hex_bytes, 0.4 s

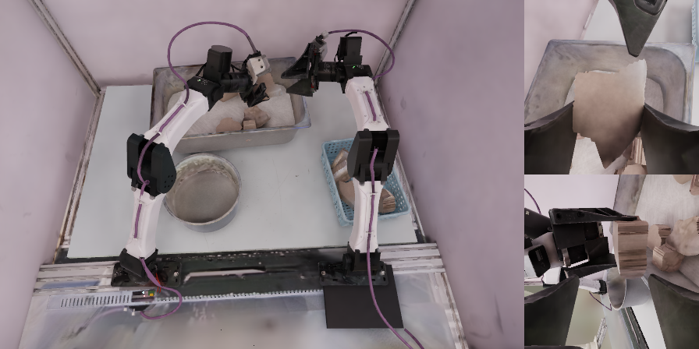R 83 696 680, -96 19 21, 24 94 24, 83. L 9 734 690, 84 36 40, 33 24 -91, 63. Camera 966, 1 89 46, 100 -1 0

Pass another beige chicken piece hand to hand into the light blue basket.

7F1842A1E8197B48E001380080080080080080060A
